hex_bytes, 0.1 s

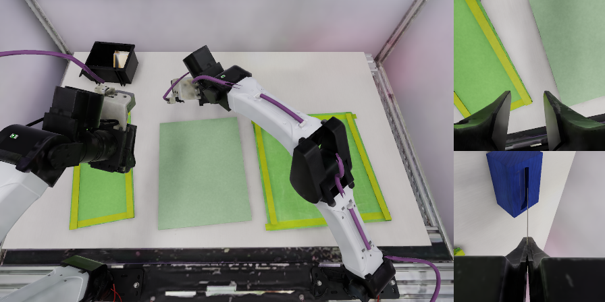R 0 595 521, -6 72 69, -11 -69 71, 1. L -232 539 253, 12 86 50, 97 0 -24, 35. Camera 709, 1 89 45, 100 -1 0

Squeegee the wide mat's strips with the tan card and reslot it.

7FD7F7801800800800FFF80080080080080080090A
